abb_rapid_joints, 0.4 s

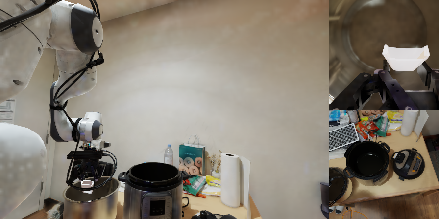R joints 20 15 11 -131 -6 146 5, 454 276 158, 0 -1 -100, -53 85 -1, 47. Camera -31 -299 487, 92 38 8, 37 -93 4
MoveAbsJ [20.2,15.4,11.0,-130.8,-6.2,146.4,4.6], vmax, fine, tool0;
g_MoveTo 46.9;

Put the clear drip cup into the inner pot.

MoveAbsJ [21.6,24.3,9.0,-128.8,-9.3,153.2,6.8], vmax, fine, tool0;
g_MoveTo 10.3;
